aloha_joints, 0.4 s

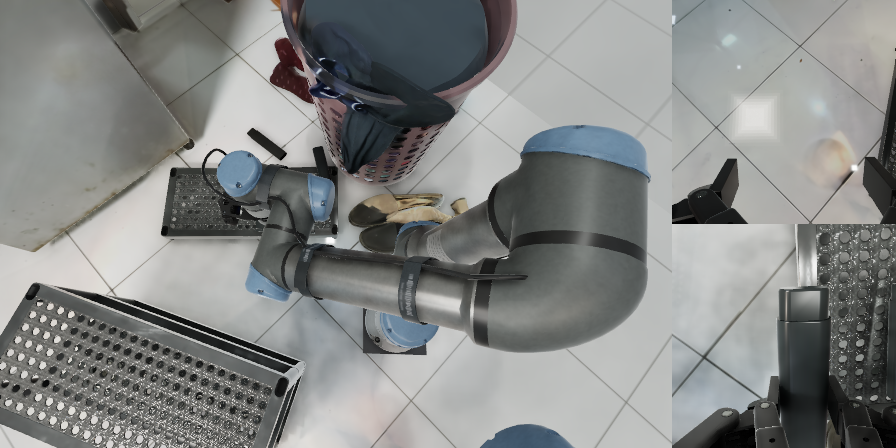R joints -104 -79 -132 -65 88 -14, 285 -457 173, -11 -1 -99, -2 -100 1, 34. L joints -46 -53 -110 -84 71 39, 373 297 488, 48 1 -88, 0 -100 -1, 88. Camera 149 -203 999, 1 -30 -95, -100 -3 0
[-0.803, -0.932, -1.923, -1.474, 1.241, 0.689, 1.00, -1.822, -1.385, -2.295, -1.132, 1.543, -0.243, 0.39]

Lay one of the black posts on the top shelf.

[-0.803, -0.932, -1.923, -1.474, 1.241, 0.689, 1.00, -1.615, -1.206, -2.128, -1.480, 1.566, 0.034, 0.23]
